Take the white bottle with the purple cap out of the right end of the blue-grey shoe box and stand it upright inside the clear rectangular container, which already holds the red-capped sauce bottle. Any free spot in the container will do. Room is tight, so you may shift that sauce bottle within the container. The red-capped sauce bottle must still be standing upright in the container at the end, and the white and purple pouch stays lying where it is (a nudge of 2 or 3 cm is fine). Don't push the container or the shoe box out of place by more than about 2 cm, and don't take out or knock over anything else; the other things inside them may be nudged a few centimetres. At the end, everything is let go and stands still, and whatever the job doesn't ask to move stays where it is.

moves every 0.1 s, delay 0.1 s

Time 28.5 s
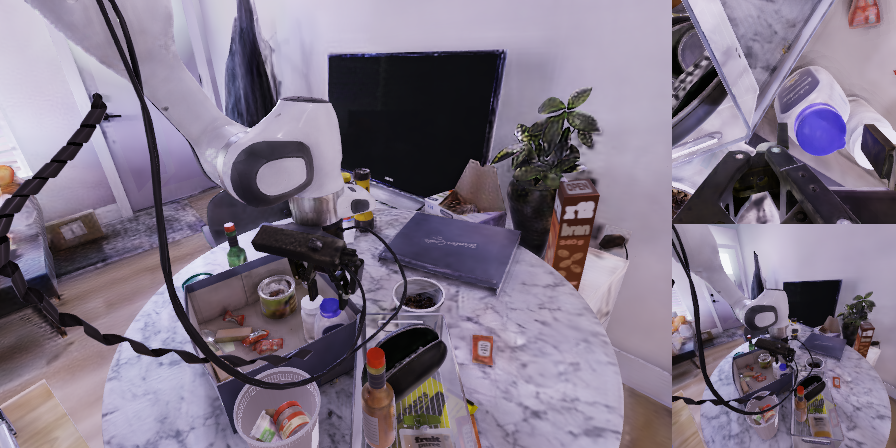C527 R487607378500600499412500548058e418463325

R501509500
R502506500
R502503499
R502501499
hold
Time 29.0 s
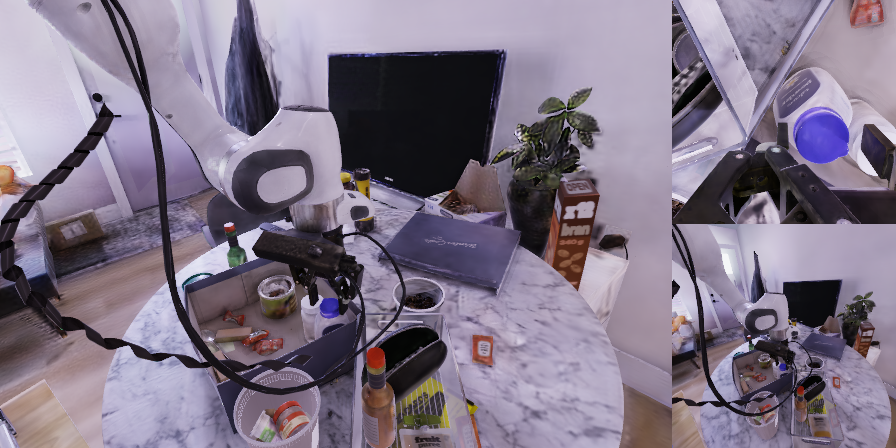C527 R487609378500600499412500548058e419464327

hold
R501500499501499500460
R501500499501499500460
R500500500500499500460
R499500499500499500460
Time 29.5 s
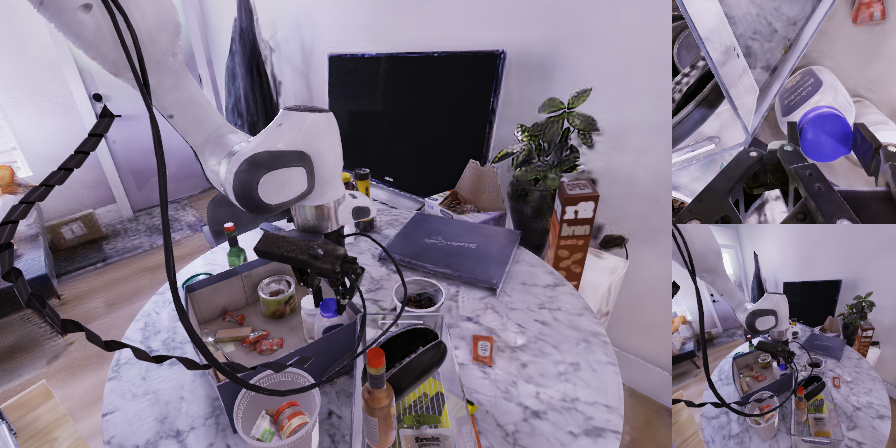C527 R488609378500600500413500548042e419464327

R499500500500499500460
R499500500500499500460
R499500500500500500460
hold
hold
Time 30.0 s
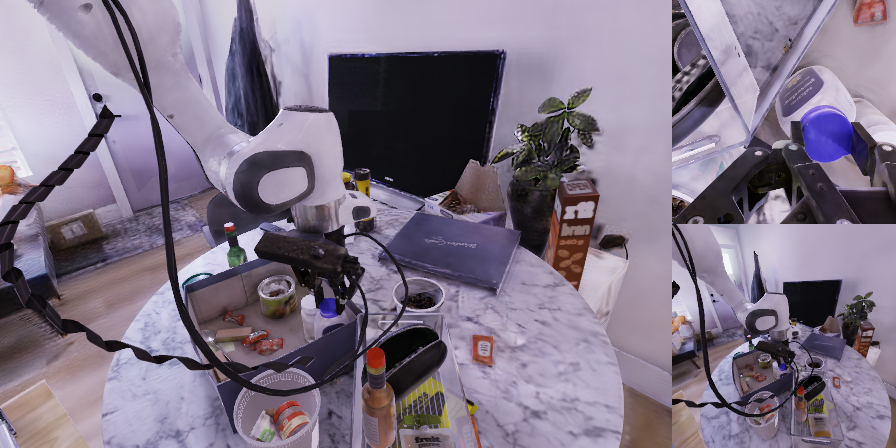C527 R488609378500600500412500548040e419464326

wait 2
R499490499
R499480499
R499463499
R499447499
R498428497
R497416496
R496411495499496501490
R495411493499491501490
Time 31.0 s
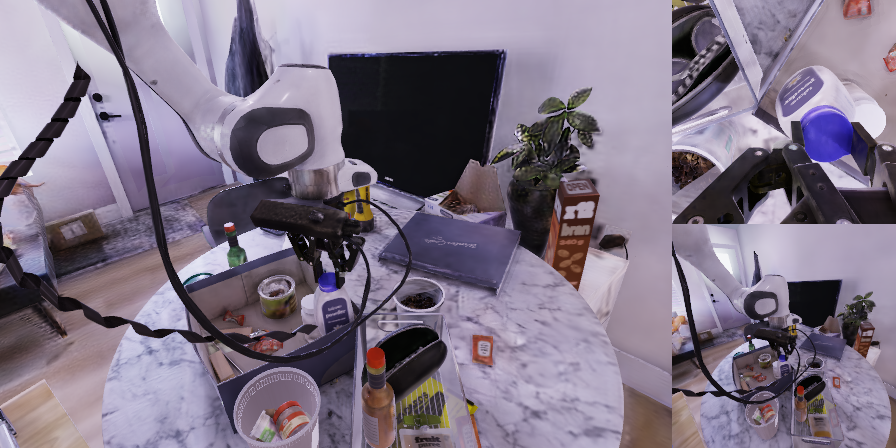C527 R489593380500600501411500546040e415459318

R496415491498484500490
R497419488498479500490
R501428474498476500490
R505437460498474500490
R509455448497476500490
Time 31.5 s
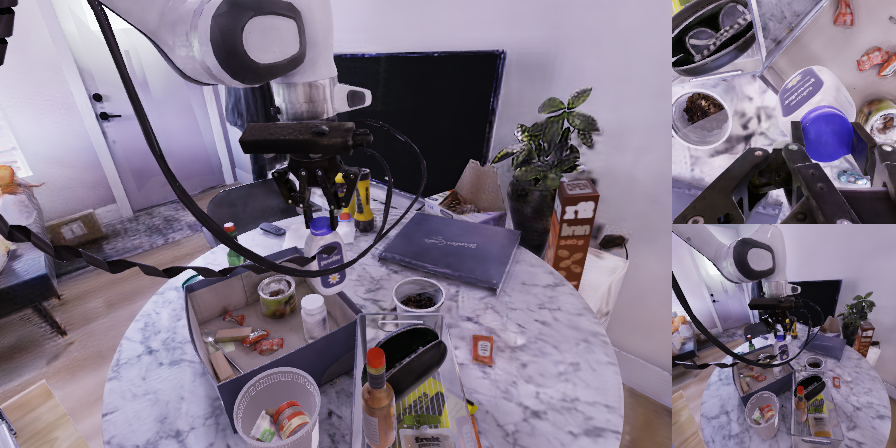C527 R488566379500600502403499526040e408453303

R510471441497478500490
R509483442497481500490
R506491442498481500490
R504494442498481500490
R503494445498482500490
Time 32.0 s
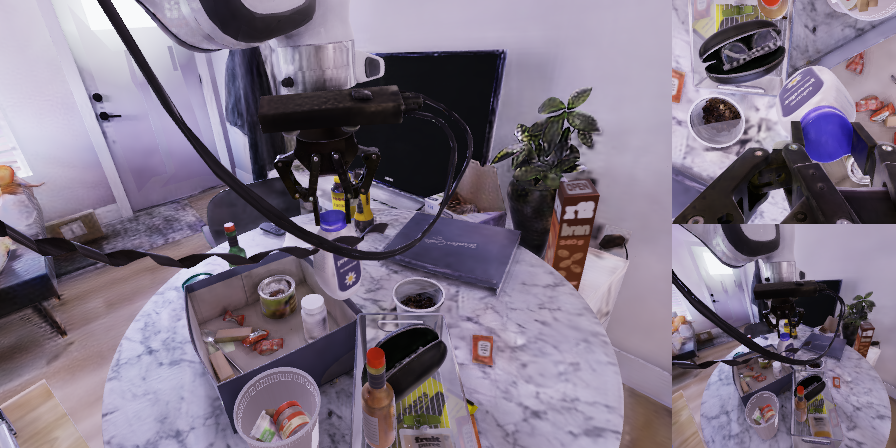C527 R494558361500600501400500497040e404451292

R503493445499482500490
R503493444499481500490
R502493446499482500490
R503493445499482500490
R503493445499481500490
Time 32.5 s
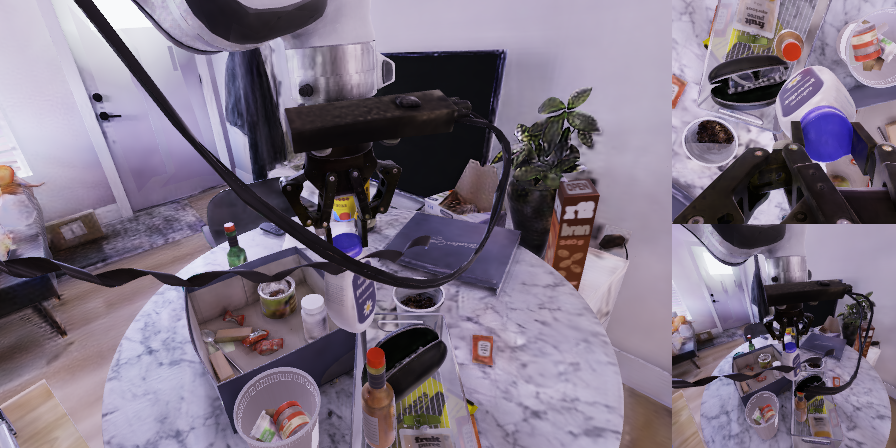C527 R498558343500600500403500475040e402451284

R502493447499482500490
R503496447500482501490
R503500447500481501490
R503502451499482501490
R503512465499483500490
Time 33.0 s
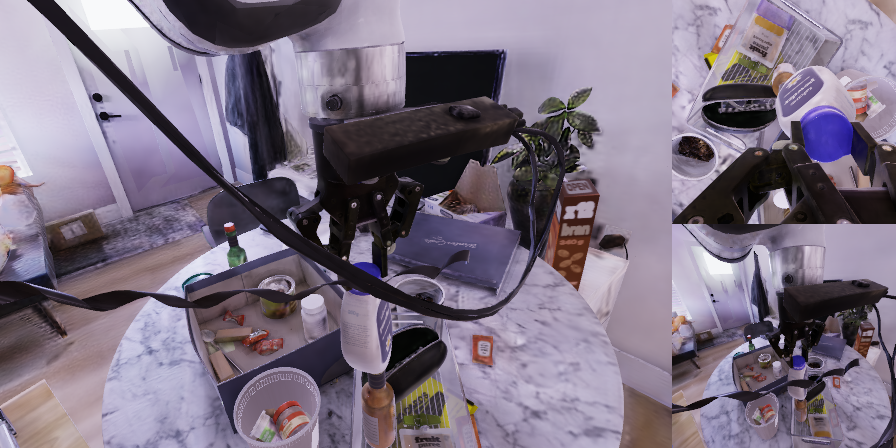C527 R502559328500600501411500455040e400451279

R502518479499485500490
R503522489500487499490
R505523494499489499490
R506518496499492499490
R506516498499493499490
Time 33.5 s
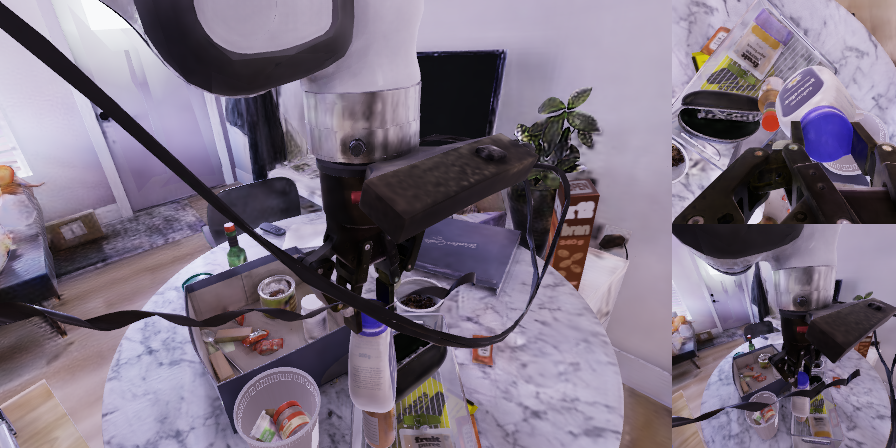C527 R503566321499600500420499440040e402451279

R506513499500494499490
R505511500501495499490
R505510500501496500490
R504509500501496500490
R505509500501496500490
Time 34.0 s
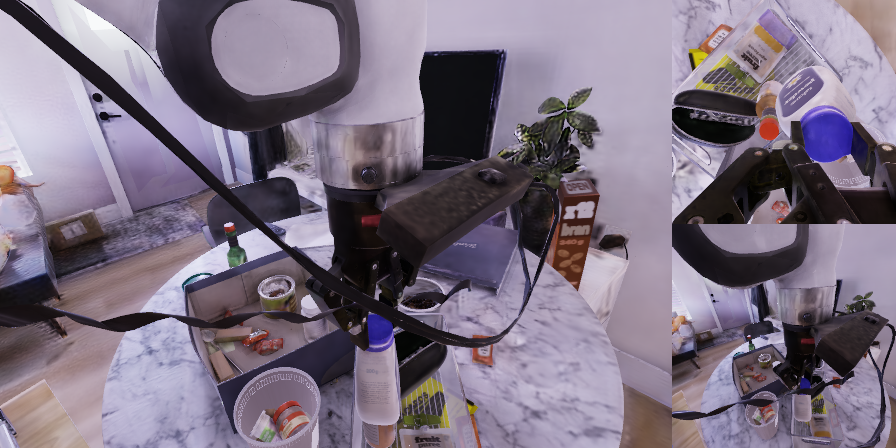C527 R504570321500600499424499435040e404451282

R505508500501497500490
R504506500
R503503500
R503501500
R503499500
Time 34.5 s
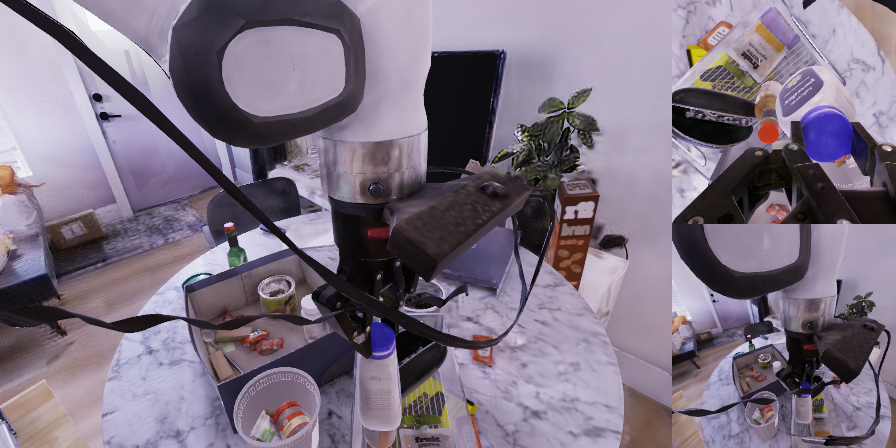C527 R504573321499600499426499432040e406451284

R503499499
R503499499
R502499499
R502498500
R501498501
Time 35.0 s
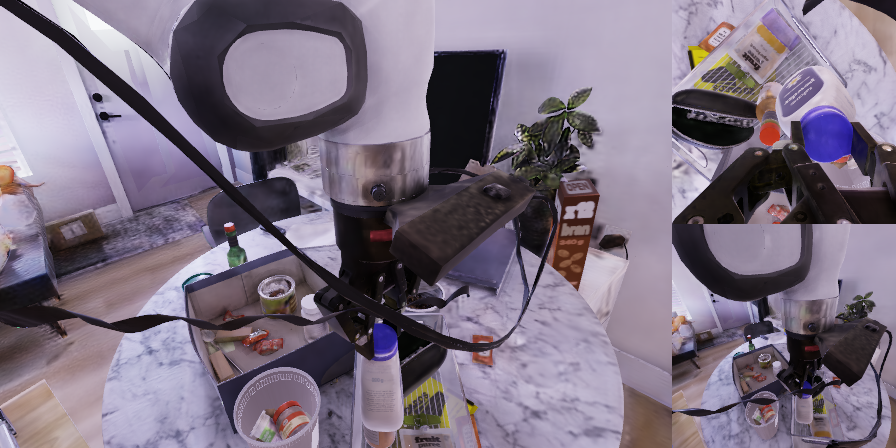C527 R505573321499600500426499433040e406451284

R500498501
R500498501
R500498500
R500498500
R500498500
R500498500
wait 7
R498509499
R496518499
R496532499
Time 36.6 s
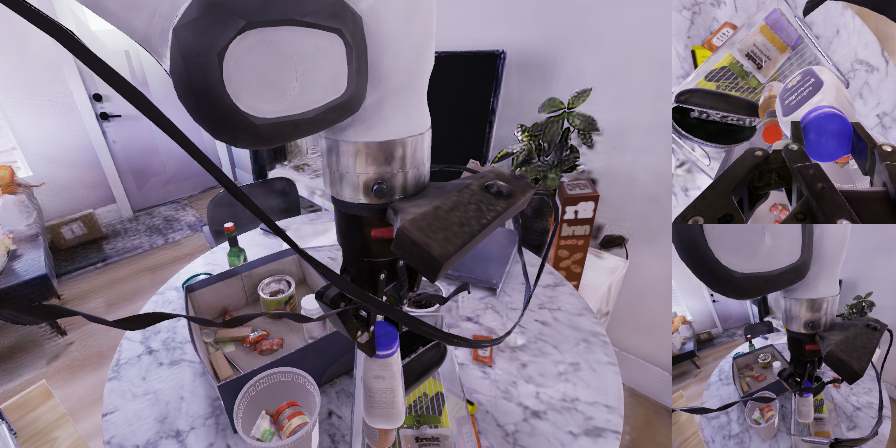C527 R505573321500600501426500433040e407451284

R497545499499501500490
R499555499
R501560498
R503549497497500499490
R505547495497499498490
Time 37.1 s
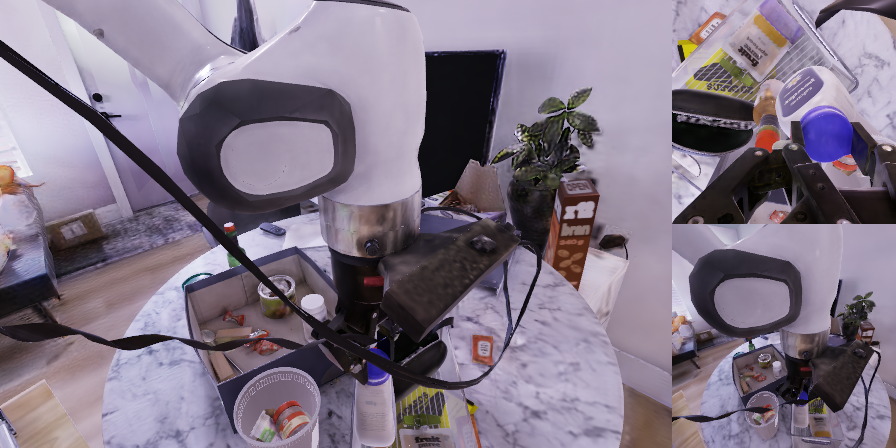C527 R503586322498600503425501434040e411452291

R505543495497499498490
R504541495
R503532495497499499490
R502529496497499499490
R503526496
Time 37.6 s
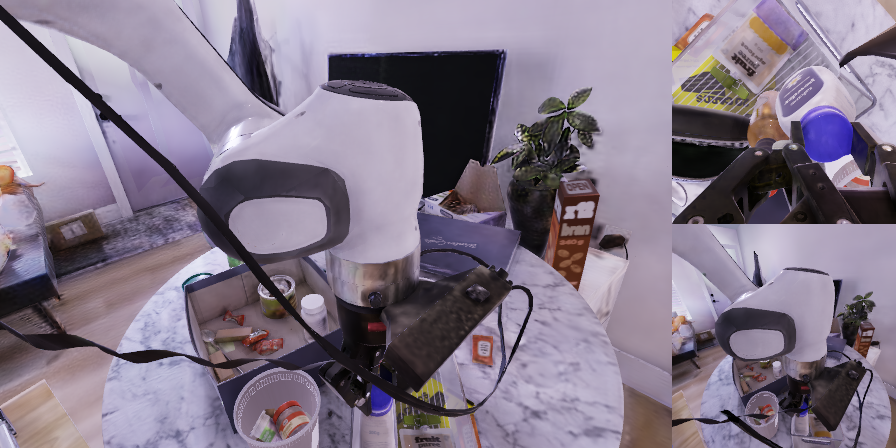C527 R503598322499600502425500433040e417455304

R503524496
R504523495
R504521495
R504519495
R504518495
